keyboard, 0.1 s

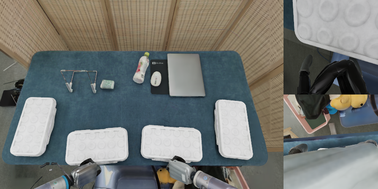R 203 807 -47, 34 93 10, -92 31 23, 93, tips 3 71 140, 1 153 148, -17 76 98, -26 86 79, -42 85 69. L -256 806 -62, -30 95 -8, 92 31 23, 92, tips 19 72 139, 31 154 148, 33 79 88, 40 87 67, 56 85 58. Camera 858, 1 93 36, 100 -1 0

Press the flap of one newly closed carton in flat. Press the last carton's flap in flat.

R> f2 w2 z6 L> f2 w2 z6
